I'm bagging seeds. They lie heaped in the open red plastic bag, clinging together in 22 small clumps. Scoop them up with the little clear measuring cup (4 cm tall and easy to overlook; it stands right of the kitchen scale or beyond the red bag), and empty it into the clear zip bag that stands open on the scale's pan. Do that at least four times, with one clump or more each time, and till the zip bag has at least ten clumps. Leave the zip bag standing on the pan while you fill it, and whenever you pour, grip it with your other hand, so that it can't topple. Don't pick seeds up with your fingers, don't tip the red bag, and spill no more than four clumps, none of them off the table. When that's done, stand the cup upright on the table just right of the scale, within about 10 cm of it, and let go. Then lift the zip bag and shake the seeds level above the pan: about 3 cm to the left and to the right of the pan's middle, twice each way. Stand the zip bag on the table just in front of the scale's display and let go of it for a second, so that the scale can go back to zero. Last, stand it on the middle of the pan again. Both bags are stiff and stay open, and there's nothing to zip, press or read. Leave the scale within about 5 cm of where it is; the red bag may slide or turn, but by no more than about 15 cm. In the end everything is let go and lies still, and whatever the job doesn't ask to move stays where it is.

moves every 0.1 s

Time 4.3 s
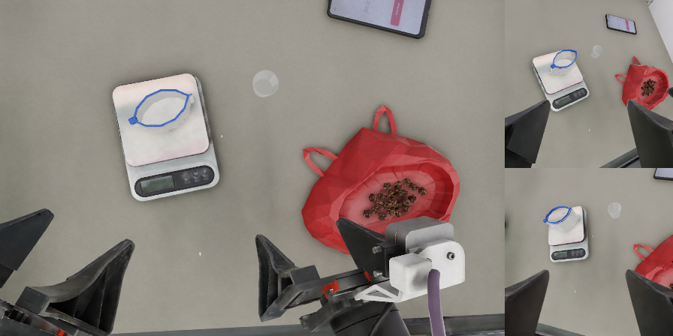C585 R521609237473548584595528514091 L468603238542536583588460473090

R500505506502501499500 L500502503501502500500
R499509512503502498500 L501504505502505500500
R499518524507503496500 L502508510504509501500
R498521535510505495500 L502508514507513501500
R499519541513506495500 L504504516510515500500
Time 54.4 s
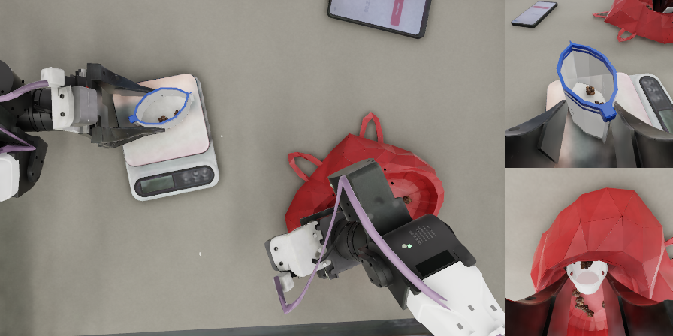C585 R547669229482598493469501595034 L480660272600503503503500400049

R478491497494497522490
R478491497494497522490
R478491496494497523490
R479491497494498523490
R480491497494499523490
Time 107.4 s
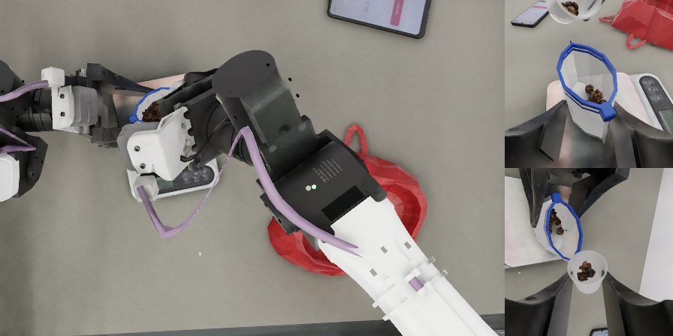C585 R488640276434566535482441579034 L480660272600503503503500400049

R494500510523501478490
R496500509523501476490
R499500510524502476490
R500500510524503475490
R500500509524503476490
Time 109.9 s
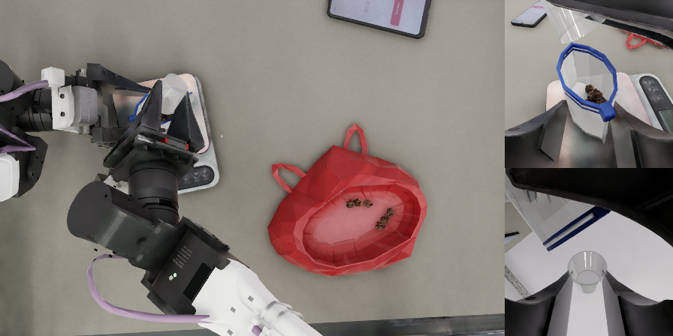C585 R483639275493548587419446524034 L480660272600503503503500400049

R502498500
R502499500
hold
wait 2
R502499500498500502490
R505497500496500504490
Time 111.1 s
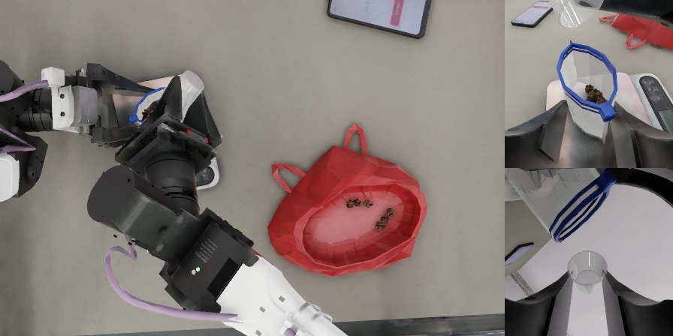C585 R488638276487557581429438533034 L480660272600503503504500400050

R512497498479499527490 L500500500500500500520
R509504496478499526490 L500499500501500500537
R507505495477499526490 L500499500501500500523
R507504494477499527490 L500499500501500501516
R507501494477499528490
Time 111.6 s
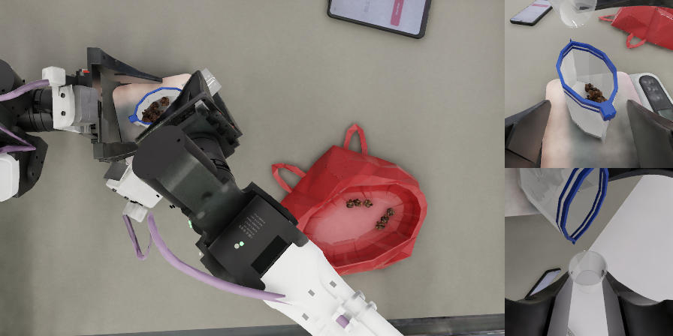C585 R493642278472570566447432550034 L480661272600503504504498400089

R506497494478499529490 L500497500501499502500
R506497493478499529490 L501494501502499503500
R505498491478498528490 L501492501502498505500
R504499490478498528490 L502490501501497506500
R503498489478498528490 L502490502501497507500
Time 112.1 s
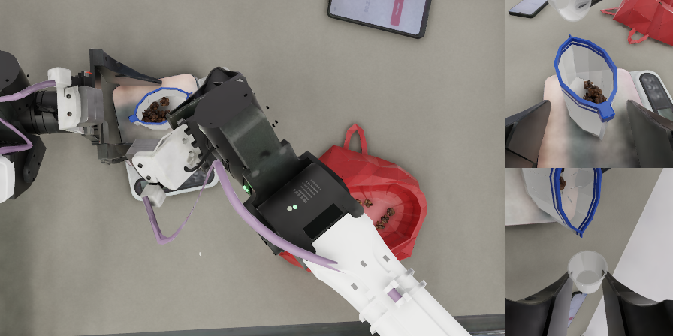C585 R498646279455573550468434568034 L480662272599508506506497400089

R502496489478498529490 L502492502500497508500
R502493490478497530490 L502493503500496509500
R501492490479497530490 L502491505500496510500
R501491490479497530490 L502488506501495511500
R499491490479497530490 L502488506501495512500
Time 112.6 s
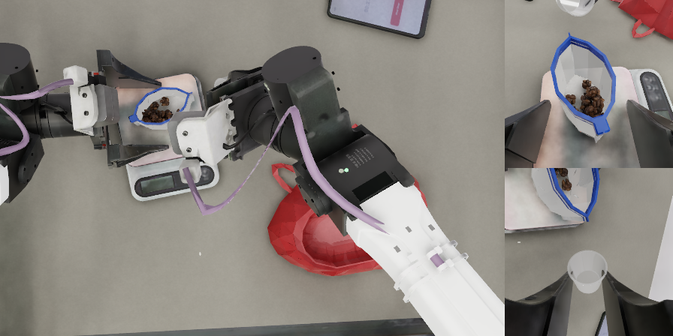C585 R503649279437569535487447584034 L480662271597521510511494401089

R498491491480497531490 L502488505501495513500
R498492492480497531490 L502488506500494513500
R498497492479496531490 L502488506500494514500
R499499493478496530490 L501488506500494514500
R499501492478495530490 L501488507500494514500
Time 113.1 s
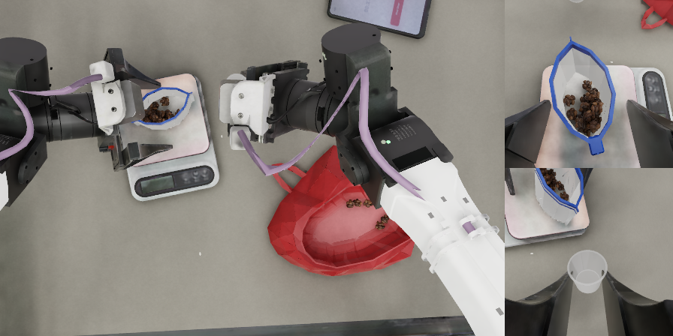C585 R506649280420555524504464593034 L481662271591538515519493402089

R500500491478495530490 L501487507501493514500
R500498491478495530490 L501487507501493514500
R501496492479495531490 L501487506501493514500
R501499492482495529490 L501485508501493514500
R501503492484494527490 L501485508501493514500
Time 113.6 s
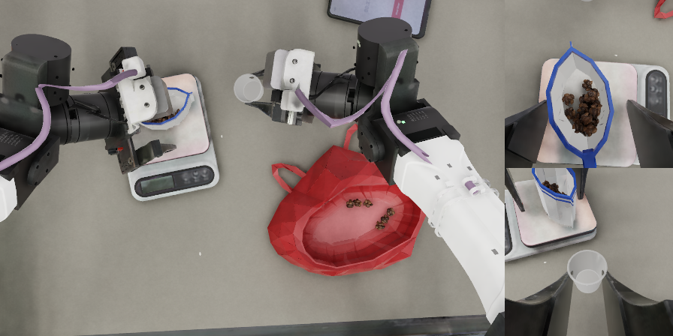C585 R509655280408535516513490599034 L482662271581555519527493404089

R499510492490492523490 L500485508501493514500
R497512494494491520490 L500485508501493513500
R497507493498491515490 L500485507501494509500
R498505494500492513490 L500484508501494508500
R499501495501493511490 L501485507501493508500
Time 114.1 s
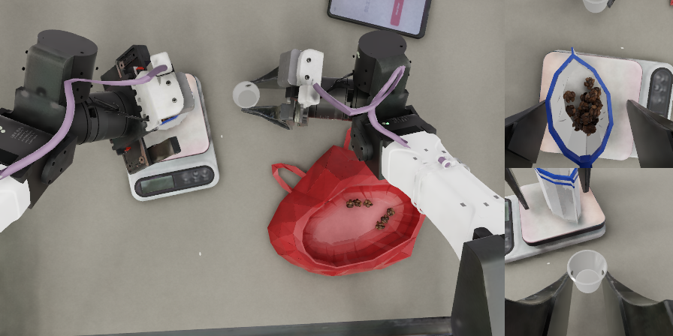C585 R508663279403521511511499599034 L481662271570568521532496406089

R501501496501494509490 L502483508501494507500
R502504495500494507490 L504484507501494506500
R503504494499495506490 L503485507501494506500
R503502494499495505490 L502487507501495505500
R503504494499495504490 L503488507501495503500
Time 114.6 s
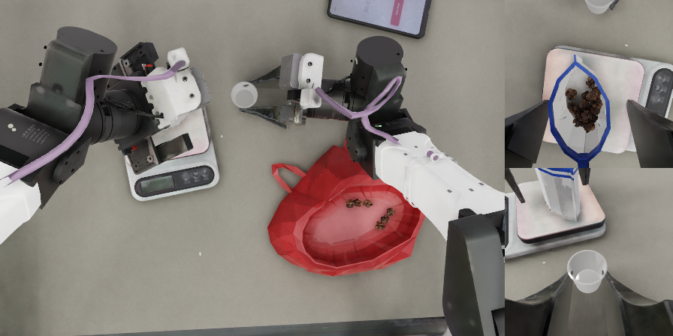C585 R508666279402518510510498599034 L481661272562575523537498407089

R503505494498495504490 L503489508501496502500
R503505494498495504490 L503490507501496501500
R503503494498495504490 L504490508502497500495
R503501495499495504490 L505490507502498499495
R503500495499496504490 L505491507502498498492
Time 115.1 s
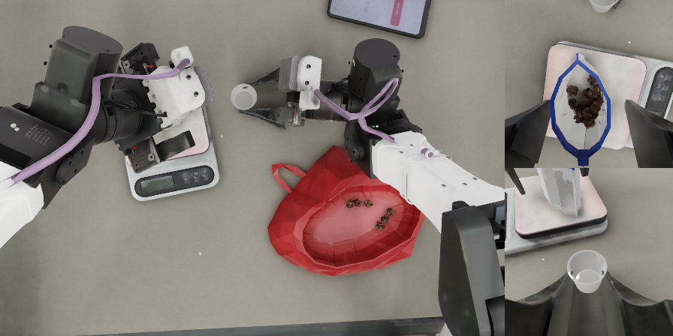C585 R507668279402517509509498600034 L480661272558578524539499408085

R504500495498496503490 L506490507502499498493
R504500494498496503490 L506491507502499498494
R504500494497496503490 L505493505
R504500494497496503490 L502498502
R504500494497496503490 L500500501
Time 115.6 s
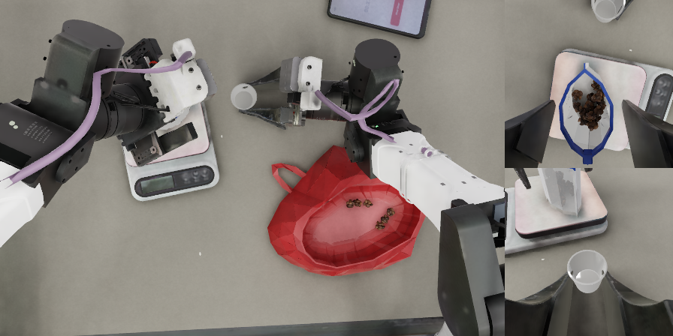C585 R508668279402516509508497600034 L482658273559577526540500408079

R503500494497497503490 L500501501
R502499496498498502490
R500499497
R499499498
hold
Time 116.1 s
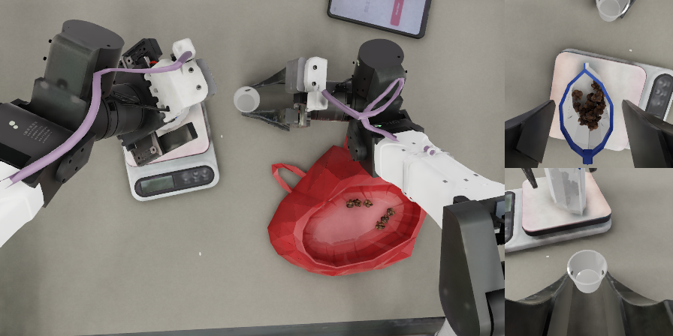C585 R509668278401514506506499600034 L482658273559577526540500408079

hold
hold
hold
R500500500500500500521
R500500500500500500521
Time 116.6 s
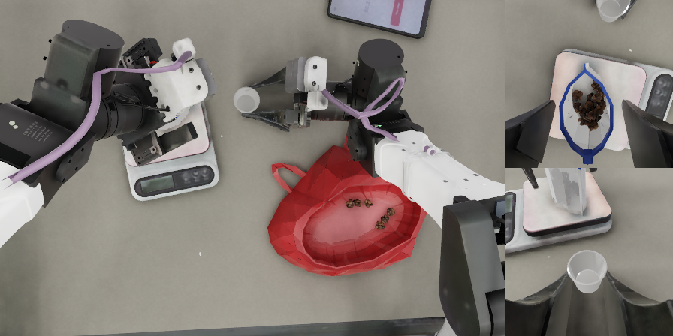C585 R508668278401514506506500600045 L482658273559577526540500408079

R500500500500500500518
hold
hold
hold
hold
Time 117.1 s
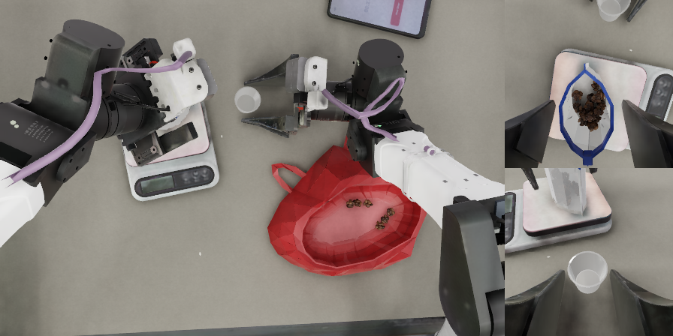C585 R508668278401514506506500600054 L482658273559577526540500408079

R500500500500500500514
R500500500500500500514
R500500500500500500510
hold
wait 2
R501497500 L500499500500500499494
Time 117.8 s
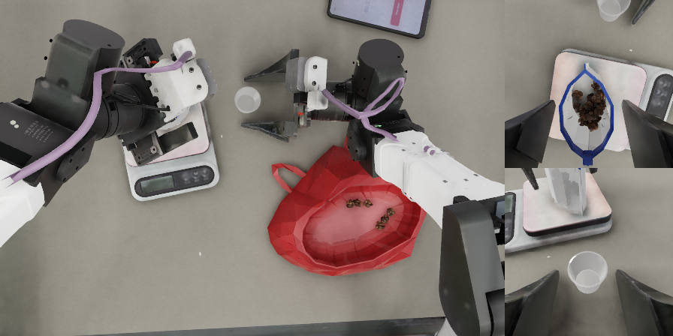C585 R508668278401514506506500600068 L482658273559577526540500408078

R503494500500500499500 L500500500500500499494
R507486499500500498500 L500500500500500500488
R511478499500501497500 L500500499500500500488
R516465500501502496500 L500500499500500500488
R519453502503503495500 L499500499500500500488
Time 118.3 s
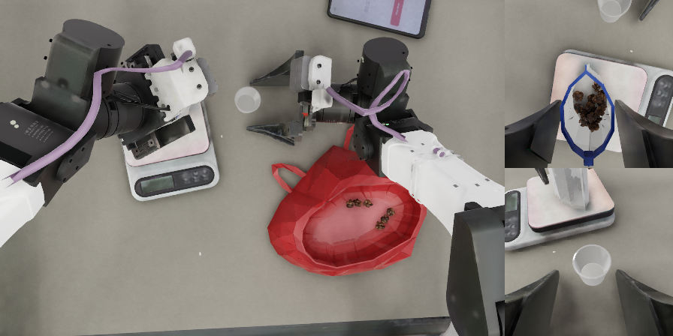C585 R511666277402517506507504600068 L482658274559576526540500408060

R523446502504504493500 L500500499500500500488
R526447502503506491500 L500500499499500500488
R524456503502507491500 L500500499499500500488
R523461504502507490500 L499500499499500500488
R521467504501507490500 L500500499500500500488
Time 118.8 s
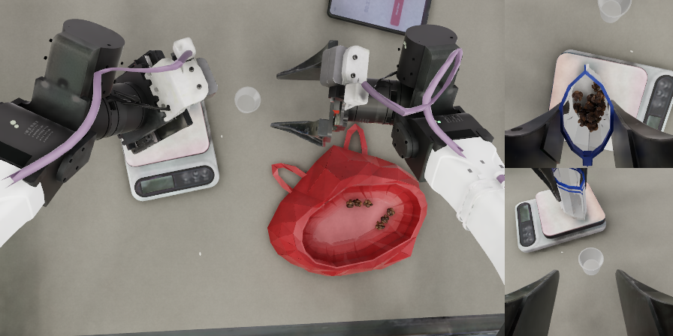C585 R519652276403523511512503599068 L482658274559576526540500408046

R519470504501506491500 L500500498499500500494
R517471504502506492500 L500500498499500500494
R515471504503505493500 L499500499500500500494
R513473504504505494500 L500500499500500500504
R511473506505504494500
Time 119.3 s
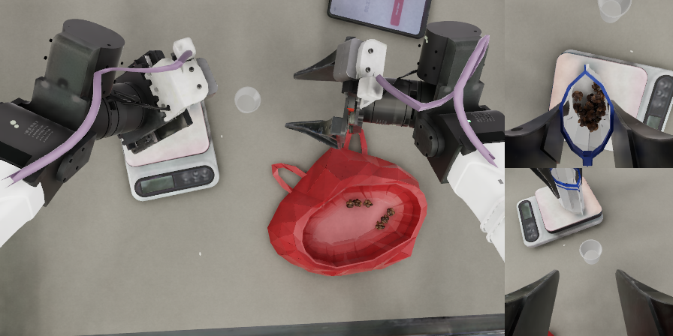C585 R523648275406530514517506598068 L482658274559576526540500408046

R511474506505504495500
R510473507506503495500
R510473506506503495500
R509473507506503495500
R508475506507502496500
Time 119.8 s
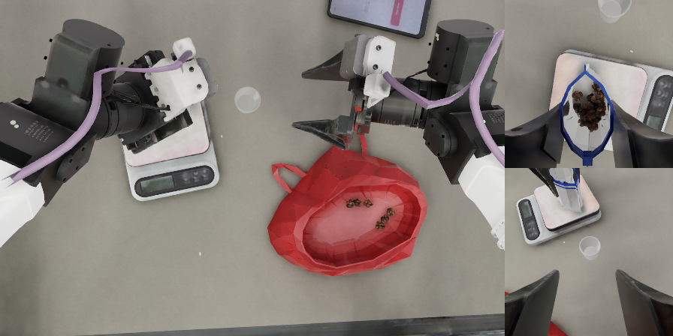C585 R526645275407533516519506598068 L482658274559576526540500408046

R506477506507502496500
R506479507507502497500
R505480507506502497500
R505479507507501497500
R504479507507501497500
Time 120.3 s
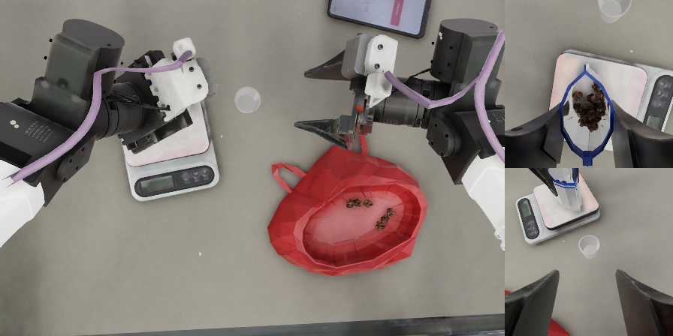C585 R526644276408534517520505598068 L482658274559576526540500408046

R504480506507501498500
R503487504505501499500
R501496501
R500503501
R500505500
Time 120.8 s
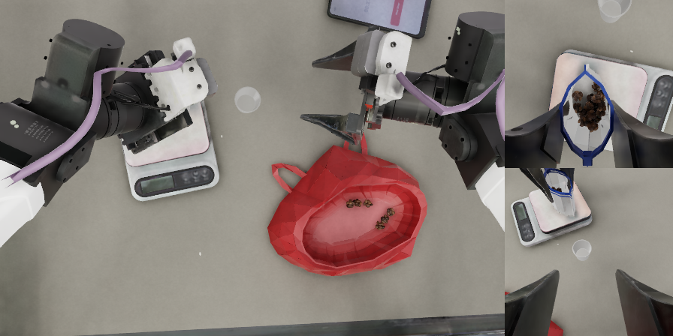C585 R527638277408534520521499598068 L482658274559576526540500408046

R499505500
R499505500
R499505500
R499504500
R499504500
R499504500
R499504500
R499504500 L499496499
R499503500 L499491499
L498484499
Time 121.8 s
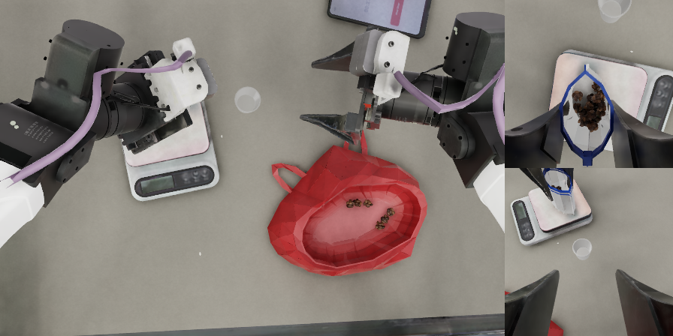C585 R527640277408534520521500598068 L482658274559576526540500408046

L496476498
L487474496
L479472495
L475473497503500498500
L473478496503501498500
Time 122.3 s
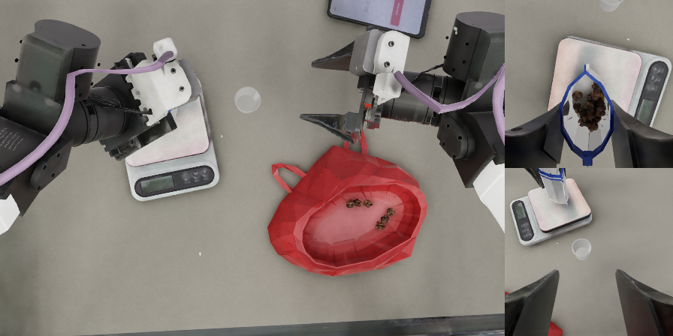C585 R527640277408534520521499598068 L476653271558577527542499409046

L482487495
L492493495501503500500
L509495498501504499500
L520494500501503499500
L531493502501503499500
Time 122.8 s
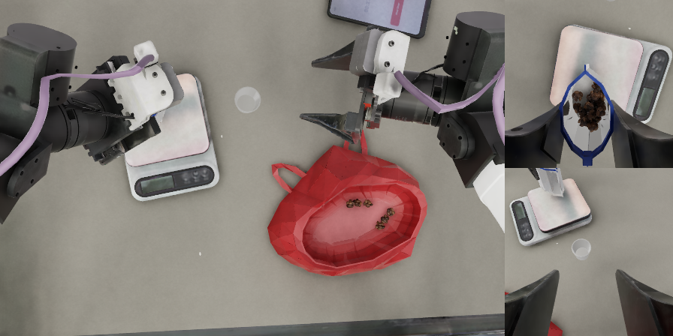C585 R527639277408534520521499598068 L474652269558577526542499409046

L540493504502502499500
L542494508
L537498510
L525498513
L516497514503498500500
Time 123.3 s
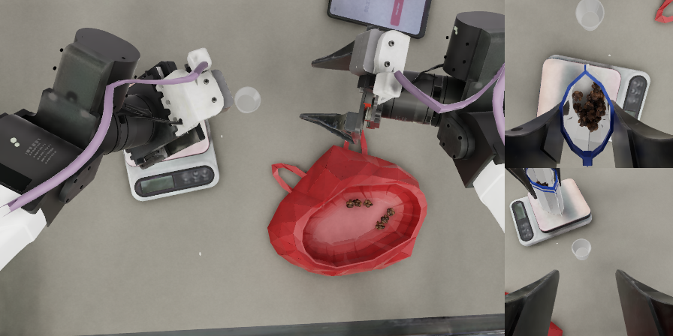C585 R527639277408534520521499598068 L486651268559577523539498408046

L501495513503498500500
L491495512503499500500
L480496511503499499500
L470496509503500500500
L464496506503500499500
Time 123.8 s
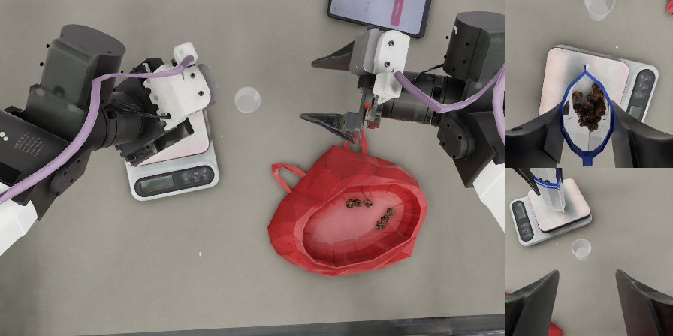C585 R527639277408534520521499598068 L480653269557578524542497409046

L466489504504502499500
L478486502505503498500
L489486501505504498500
L503490500503504498500
L512492501502504498500
